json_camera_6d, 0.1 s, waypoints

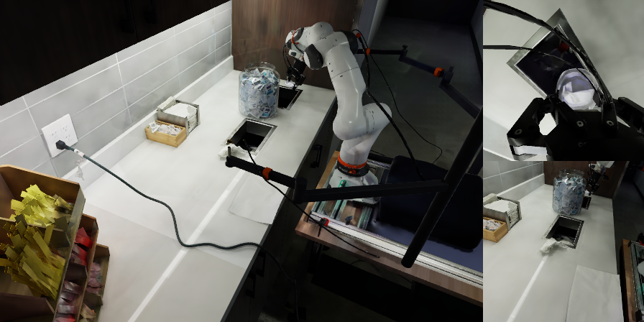R 292 -445 1951, -31 75 59, 45 66 -60, 66. Camera 928, 2 -79 -62
{"arm": {"position": [0.292, -0.445, 1.951], "rotation": [0.836, -0.084, 0.543, 0.454, 0.661, -0.597], "gripper": 0.066}}

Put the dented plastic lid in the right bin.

{"arm": {"position": [0.271, -0.417, 2.012], "rotation": [0.829, -0.099, 0.551, 0.472, 0.651, -0.594], "gripper": 0.026}}
